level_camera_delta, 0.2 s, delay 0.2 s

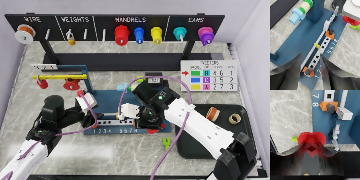R 84 822 271, -24 97 -1, -4 0 100, 30. L -119 781 313, 80 34 50, 53 1 -85, 42. Camera 951, 2 89 46, 100 -3 0

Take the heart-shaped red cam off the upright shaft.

R457578446504506502470 L500500500500500500501
